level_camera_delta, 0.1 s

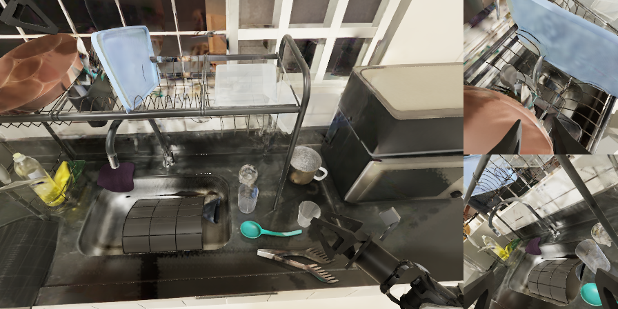R 206 477 228, -64 6 76, 61 64 46, 89. L -393 193 535, 63 73 28, 60 -22 -77, 27. Base. Head 0 49. Camera 786, 0 75 66, 100 0 0

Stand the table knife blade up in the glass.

R500500500500500500501 L499508512494506497499 B500500500 E500500
